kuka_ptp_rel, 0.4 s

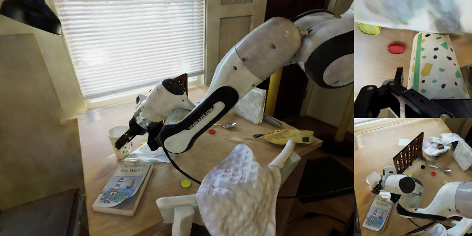R joints 40 79 -17 -58 8 178 17, 784 443 68, 65 23 -72, -33 94 0, 88. Camera 169 731 501, 64 -60 -47, -71 -70 -6

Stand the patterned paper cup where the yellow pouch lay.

PTP_REL {A1 -0.02, A2 0.11, A3 -0.04, A4 0.18, A5 -0.30, A6 -0.03, A7 0.33}
GRIP(87.4)
